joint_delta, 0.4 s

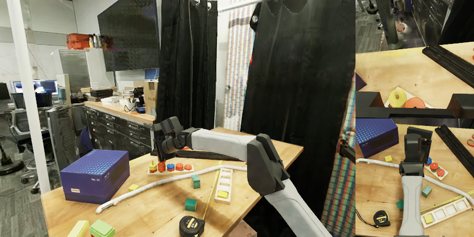R joints 4 134 130 -26 13 7, 637 12 73, 85 -17 -50, -19 -98 1, 32. Camera 66 440 447, 71 -66 -25, -69 -73 -4

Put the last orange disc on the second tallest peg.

R501509495507505493489
